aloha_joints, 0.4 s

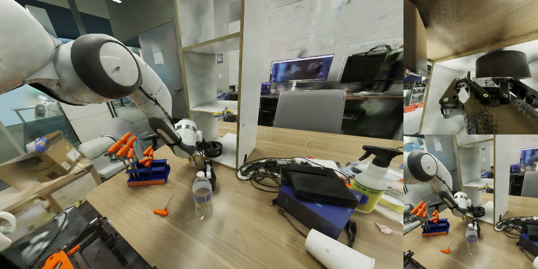R joints 14 67 -6 -74 -99 148 133, 811 58 56, 68 -47 -56, 55 83 -2, 58. Camera 204 -281 487, 74 54 -41, 56 -83 -8
[0.249, 1.173, -0.110, -1.287, -1.720, 2.575, 2.321, 0.74]

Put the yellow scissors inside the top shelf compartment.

[0.242, 0.877, -0.087, -1.583, -1.638, 2.632, 2.144, 0.73]
